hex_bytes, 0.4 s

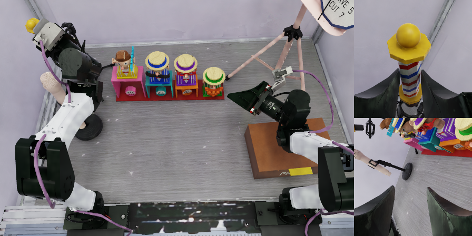R 155 759 498, -74 3 67, 37 85 37, 43. L -392 554 587, -78 -28 55, 62 -34 71, 26. Camera 957, -3 87 49, 100 4 0

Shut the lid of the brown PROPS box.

8147E482582380C7E182F7FD7FB804800800800FFE
